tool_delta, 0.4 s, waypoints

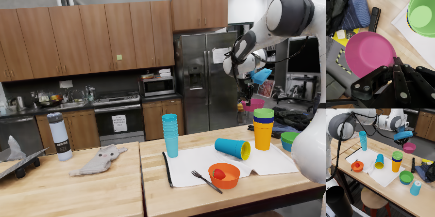R 438 280 989, 20 96 19, -69 27 -67, 3. Camera 494, -3 25 97, 99 10 0

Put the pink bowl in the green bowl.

R608464469496502510497
